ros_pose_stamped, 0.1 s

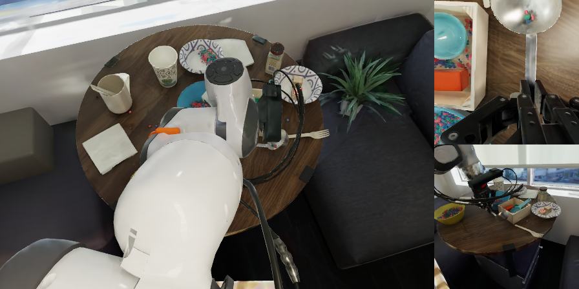R 449 -184 82, 9 -19 -98, -99 7 -10, 12. Camera 51 -113 861, 45 1 -89, 1 -100 0
pose: {position: {x: 0.4494, y: -0.1835, z: 0.0816}, orientation: {x: 0.675, y: -0.730, z: 0.097, w: 0.032}}
gripper: {position: 0.0118}

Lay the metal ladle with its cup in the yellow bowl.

pose: {position: {x: 0.4520, y: -0.1849, z: 0.0890}, orientation: {x: 0.676, y: -0.730, z: 0.099, w: 0.031}}
gripper: {position: 0.0000}
